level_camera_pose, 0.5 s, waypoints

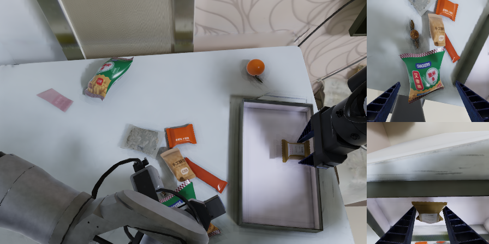R 268 727 263, -19 98 2, -8 1 -100, 49. L -5 659 110, 5 92 40, 88 -22 41, 103. Camera 768, 0 91 42, 100 0 0
R567682316481598502492501400049 L499665277505592540588478541103

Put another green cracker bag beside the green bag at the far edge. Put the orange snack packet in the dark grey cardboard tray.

R568686315481598502491500400062
